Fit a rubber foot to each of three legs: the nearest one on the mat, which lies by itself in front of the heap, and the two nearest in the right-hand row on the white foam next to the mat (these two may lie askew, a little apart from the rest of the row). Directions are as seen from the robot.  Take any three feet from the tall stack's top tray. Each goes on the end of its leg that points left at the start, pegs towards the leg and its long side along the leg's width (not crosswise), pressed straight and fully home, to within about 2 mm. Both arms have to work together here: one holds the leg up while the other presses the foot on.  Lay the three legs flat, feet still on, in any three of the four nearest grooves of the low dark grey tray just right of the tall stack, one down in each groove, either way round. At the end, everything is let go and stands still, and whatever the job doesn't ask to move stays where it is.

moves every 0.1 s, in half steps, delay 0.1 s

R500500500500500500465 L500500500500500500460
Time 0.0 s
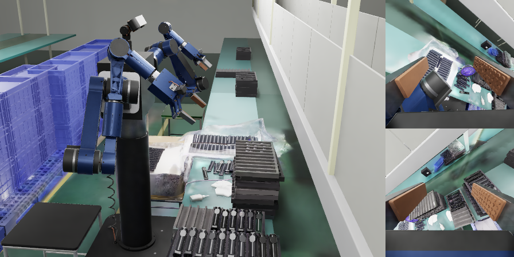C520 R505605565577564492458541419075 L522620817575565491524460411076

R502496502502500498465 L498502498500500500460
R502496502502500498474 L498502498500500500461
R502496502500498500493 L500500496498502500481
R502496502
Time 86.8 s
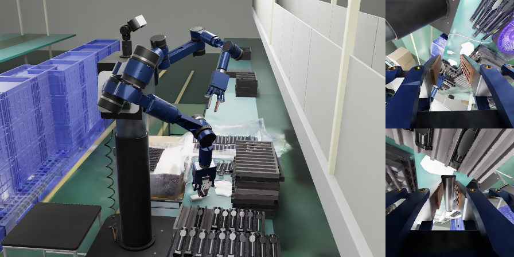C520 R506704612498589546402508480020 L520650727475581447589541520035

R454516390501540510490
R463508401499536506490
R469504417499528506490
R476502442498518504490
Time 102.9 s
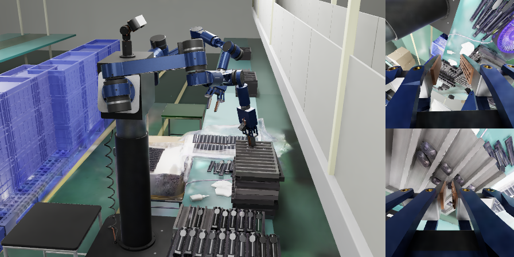C520 R566680688522597513446501584008 L520650727475581447589541520035

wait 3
R500498500500500500508
R500496500
R498492500
R500490500
R500484500
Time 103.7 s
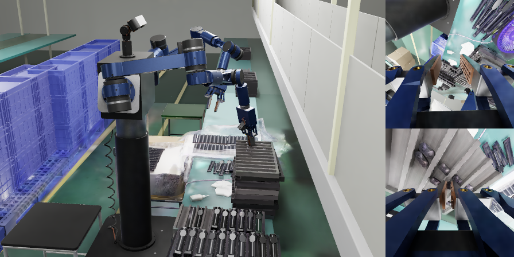C520 R565679689522597514446500584006 L520650727475581447589541520035

R500476500
R502464500
R504456498
R504474500
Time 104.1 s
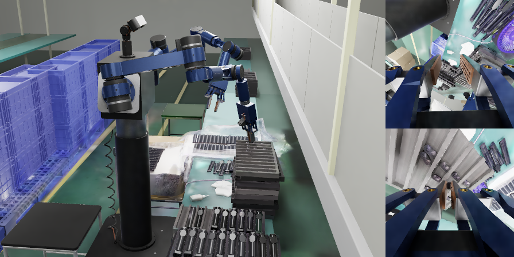C520 R565673689521597514446500584006 L520650727475581447589541520035

R502494502
hold
hold
hold
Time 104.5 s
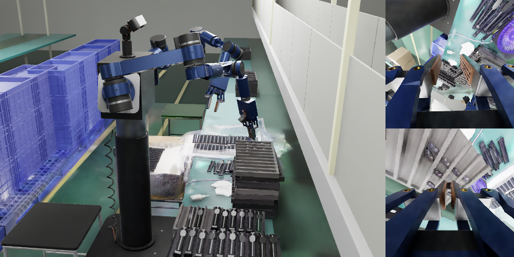C520 R566670689522597514446500584006 L520650727475581447589541520035

R488498503506502503500
R477496507511504509500
R474496505511506511500
R477498507511506509500
R479500506511504507500
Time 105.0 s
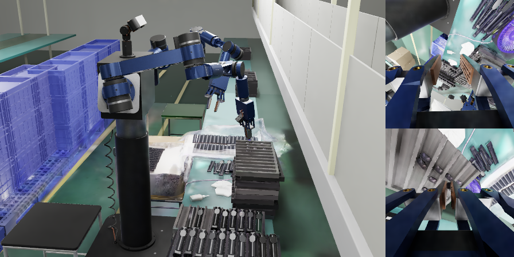C520 R561670690516597520449491585006 L520650727475581447589541520035

R474500505509504507500
R474500505507504507500
R474500505509502507500
R474500505509502507500
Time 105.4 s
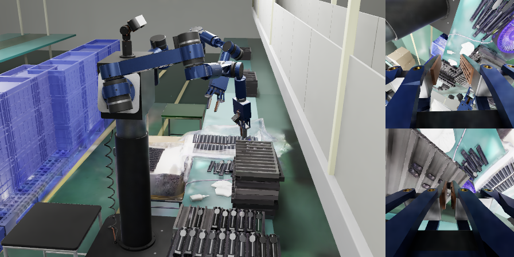C520 R556669692512596527452482586006 L520650727475581447589541520035

R486500501505502506500
R486500503504502504500
R477500507507504505500
R472500505507502505500
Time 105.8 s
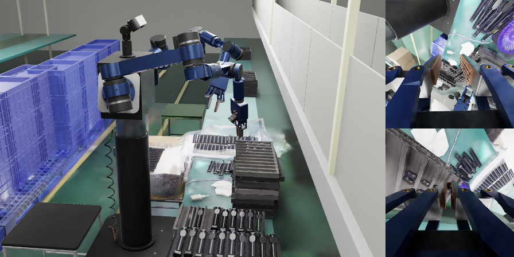C520 R551670693509595531454476586006 L520650727475581447589541520035

R474500505507502505500
R475500507507504505500
R477500507505502506500
R477500507505502506500
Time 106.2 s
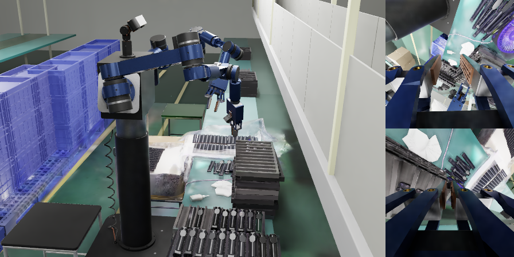C520 R545670694505593536457470585006 L520650727475581447589541520035

R475502509507502505500
R475502507507502505500
R475502507505502506500
R475502507504502504500
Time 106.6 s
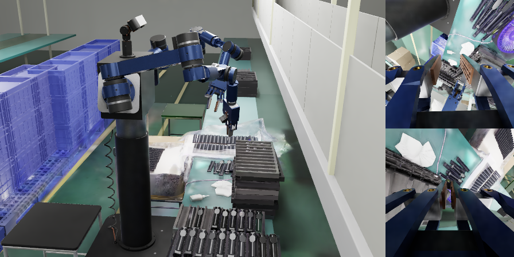C520 R540670696502592540460464584006 L520650727475581447589541520035

R475502509506502503500
R481502506504502504500
R480504504502502504500
R477506509504502504500
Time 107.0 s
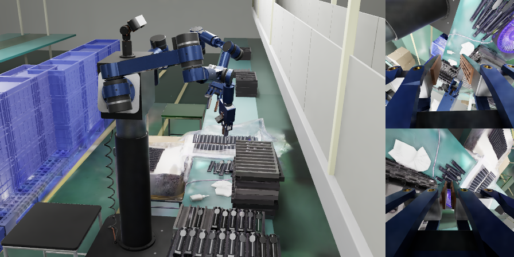C520 R535670698500590543462460584006 L520650727475581447589541520035

R475508509504502504500
R475508509504502504500
R475506509505502506500
R475506509505502506500
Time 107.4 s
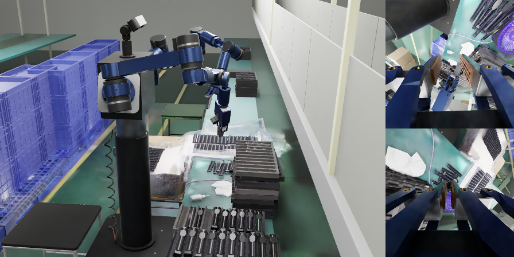C520 R529672700498589546465456583006 L520650727475581447589541520035

R481506508504502504500
R481510508504500502500
R479512510504500504500
R477512509504502504500
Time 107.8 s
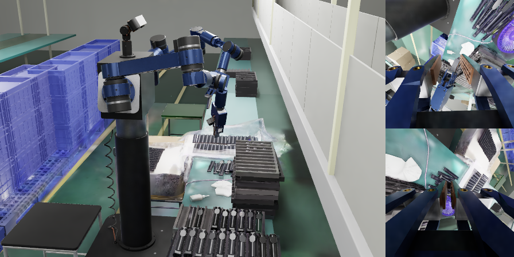C520 R525674702496587549467452581006 L520650727475581447589541520035

R477514510504502504500
R477514510
R477512510502502504500
R477512510504502504500
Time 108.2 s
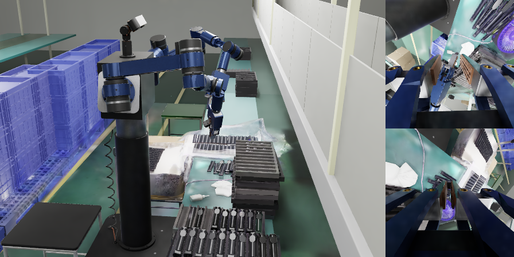C520 R520676705495585552469449580006 L520650727475581447589541520035

R487510505
R488512505502500504500
R485516510504500504500
R481520510504502504500
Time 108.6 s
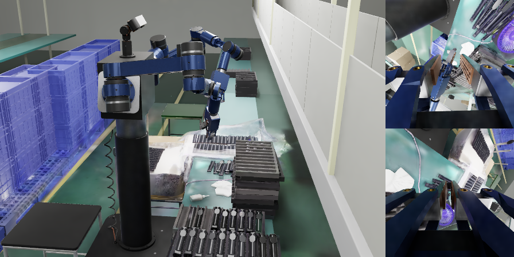C520 R516679706493584554471446579006 L520650727475581447589541520035

R481520510
R483520510502500504500
R483520512504500504500
R481520512504502504500
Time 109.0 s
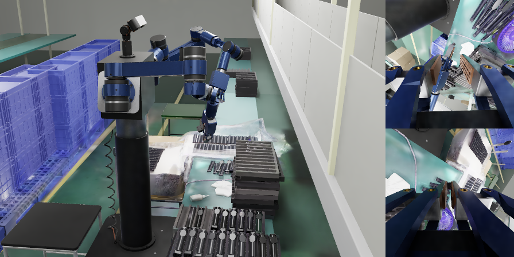C520 R513683709492582557473443578006 L520650727475581447589541520035

R487514507
R490518505502500502500
R493524507502500504500
R491526509502502504500
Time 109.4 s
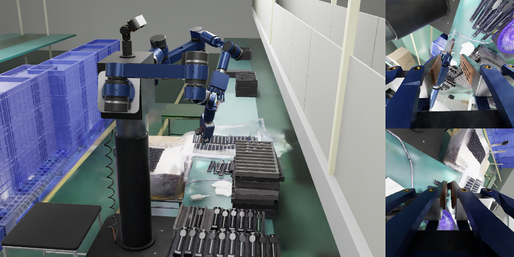C520 R510687711490580559475441577006 L520650727475581447589541520035

R491524509504502504500
R491526507
R493526509502502502500
R493522509502502504500
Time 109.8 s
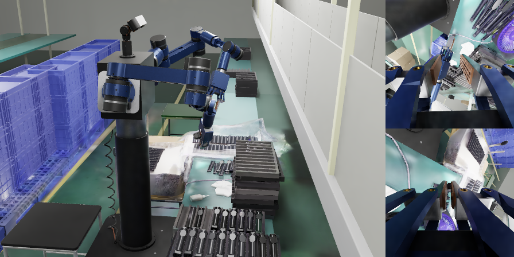C520 R508692713489579561476439575006 L520650727475581447589541520035

R493524507502502504500
R495526507504500502500
R494526505
R495526507502502504500
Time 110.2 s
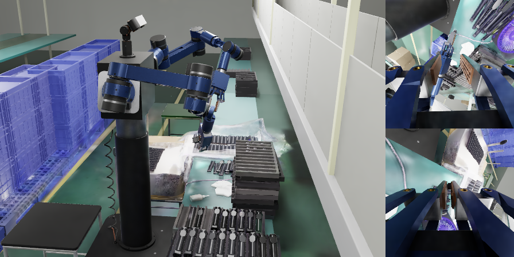C520 R507698714488577563478437574006 L520650727475581447589541520035

R495526507
R495528507502500502500
R494520505
R494520505502502504500
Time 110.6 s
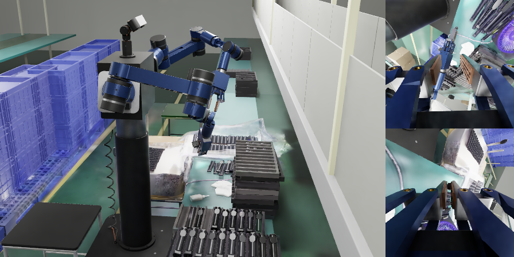C520 R506703716487576564480435573006 L520650727475581447589541520035

R498526504
R496528504502502502500
R497526506504500504500
R496528504
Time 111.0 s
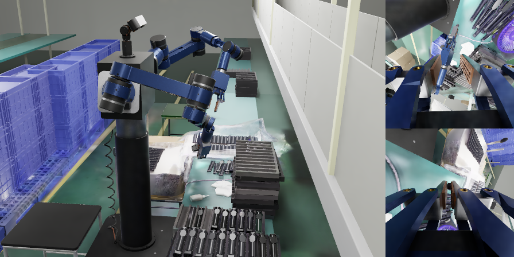C520 R506708717487574566482433572006 L520650727475581447589541520035

R498526504502502504500
R498524504
R498522502
R498520502502502502500
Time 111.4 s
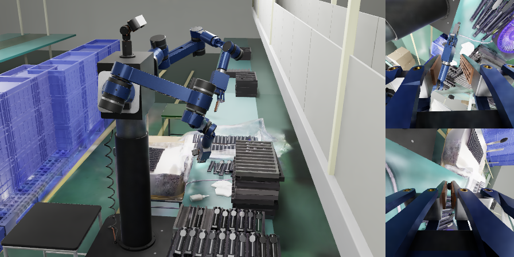C520 R506714718486573567483431571006 L520650727475581447589541520035

R498518504
R498518502
R500516502
R500514502
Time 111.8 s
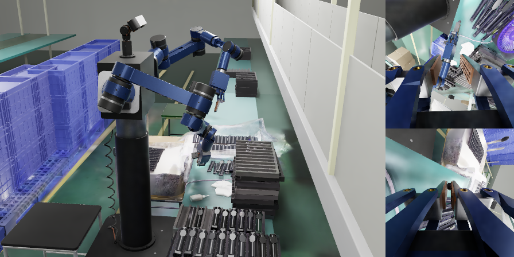C520 R505718718486572568484431570006 L520650727475581447589541520035

R498510502
R500510502502500502500
R500510502
R500510500
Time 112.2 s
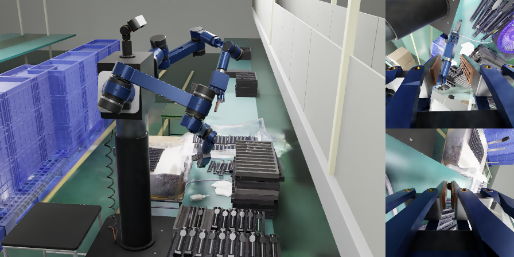C520 R505720719485571569484430570006 L520650727475581447589541520035

R500508500
R500508500
R500506502
R500506502
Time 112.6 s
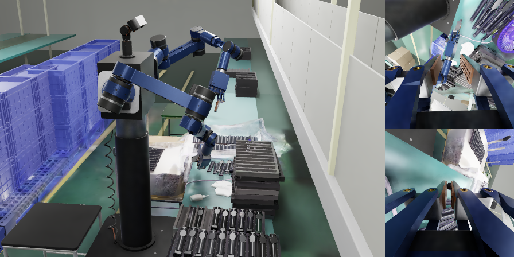C520 R506722719485571569485430570006 L520650727475581447589541520035

R500506500
R500504500
R500504500
R500506500
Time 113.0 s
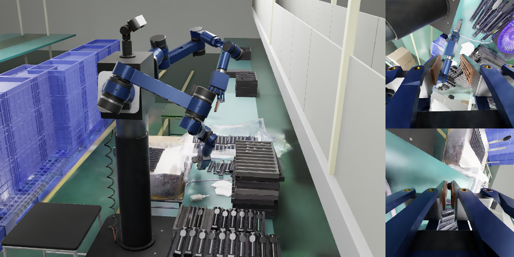C520 R506723719485571569485430570006 L520650727475581447589541520035

R500504500
R500504502
R500506502
R500504500
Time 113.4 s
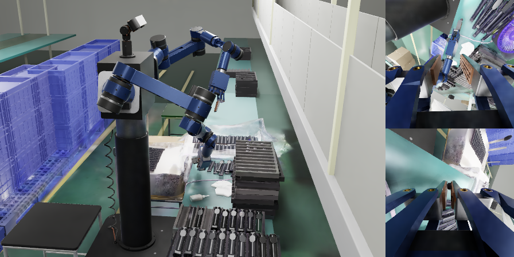C520 R506724719485571569485430570006 L520650727475581447589541520035

R500504500
R500504500
R500504500
hold
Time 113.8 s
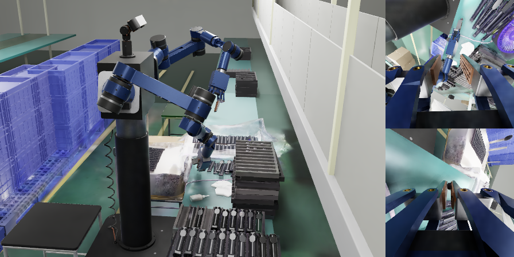C520 R506725719485571569485430570006 L520650727475581447589541520035

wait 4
R500502500
R500504500
hold
R500504500
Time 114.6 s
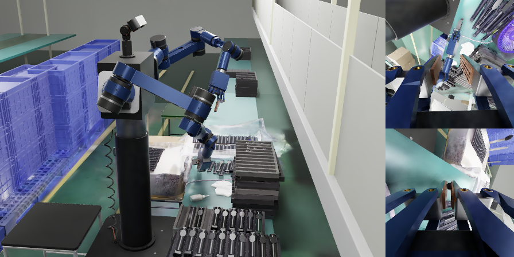C520 R506726719485571569485430570006 L520650727475581447589541520035

R500504500
R498504500
R500504500
R500504500
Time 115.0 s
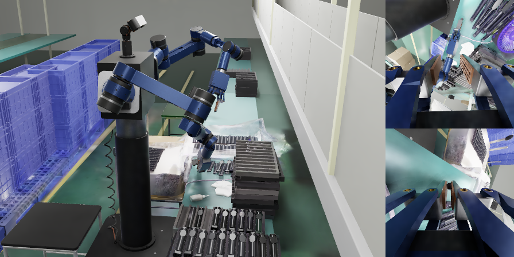C520 R506726719485571569485430570006 L520650727475581447589541520035

R500504500
R500504500
R500504500
R500504500
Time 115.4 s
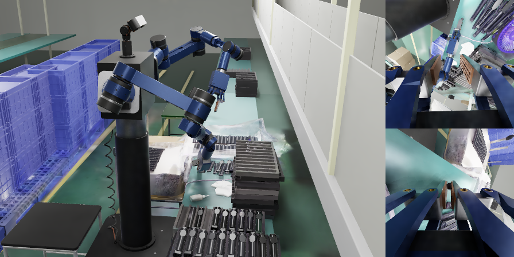C520 R506727719485571569485430570006 L520650727475581447589541520035

hold
R500502500
R500502502
R500502500
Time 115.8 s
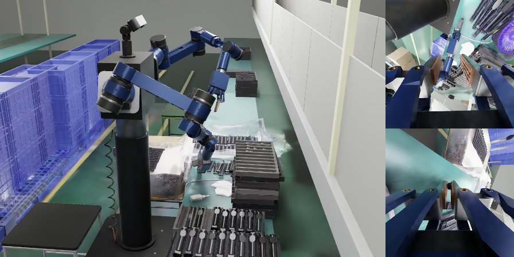C520 R506728719485571569485430570006 L520650727475581447589541520035

R500502500
R500502500
R500504500
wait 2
R500502500
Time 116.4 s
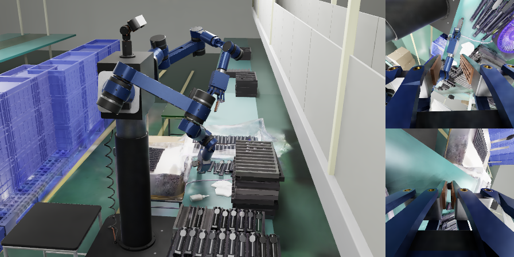C520 R506728719485571569485430570006 L520650727475581447589541520035

R500504500
hold
hold
R500502500
hold
R498502500
R500500500
R500500500
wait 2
R502498500500500500514
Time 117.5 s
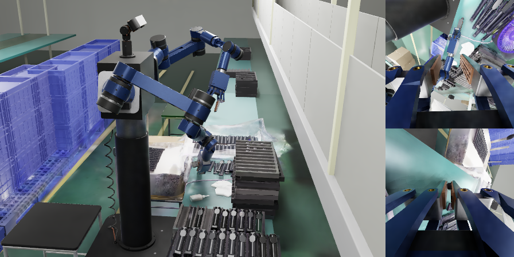C520 R506729719485571569485430569006 L520650727475581447589541520035

R504494500500500498510
R504496496500500498506
R501498494
R499498492
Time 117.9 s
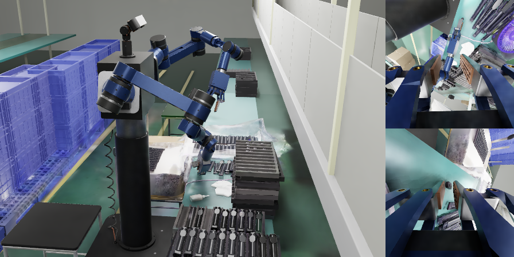C520 R506728719486571569484430570015 L520650727475581447589541520035

R499500492
R499502492
R499502494
R499500494
